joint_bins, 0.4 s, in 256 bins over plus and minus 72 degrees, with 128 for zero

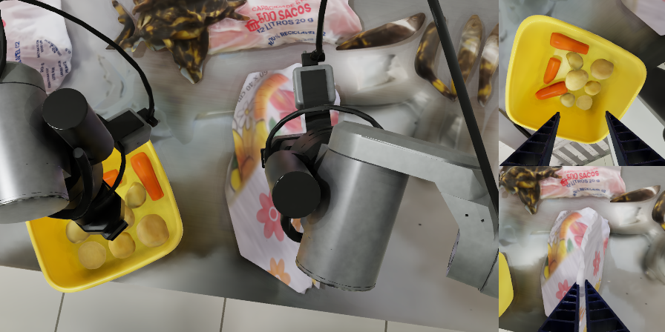R joints 48 -157 -84 -116 -97 65 -20, 406 -72 179, 47 10 -88, 24 -97 1, 9. L joints 69 140 100 -119 114 89 60, 294 193 150, 0 -1 -100, -59 -81 1, 63. Camera 207 -21 838, 24 3 -97, 13 -99 0

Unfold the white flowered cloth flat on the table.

127 148 131 124 129 134 122 0 128 128 128 128 128 128 128 154
